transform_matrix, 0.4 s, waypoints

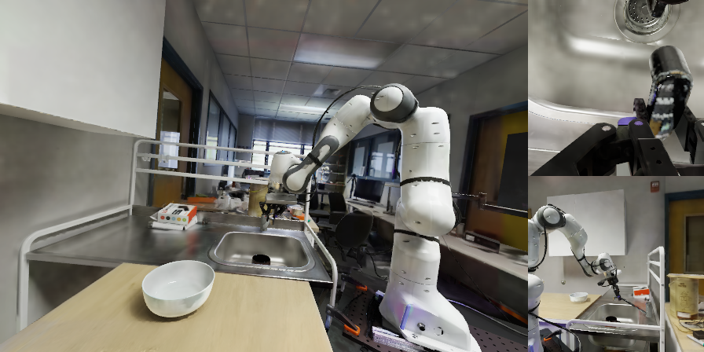R 558 -89 124, 23 -25 -94, 75 66 1, 26. Camera 90 731 383, 54 -84 -5, -83 -54 9
matrix: -0.619 0.750 0.233 0.558 0.707 0.662 -0.249 -0.089 -0.342 0.011 -0.940 0.124; gripper: 0.026

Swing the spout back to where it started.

matrix: -0.860 0.403 0.312 0.496 0.380 0.915 -0.134 -0.167 -0.340 0.003 -0.940 0.118; gripper: 0.000
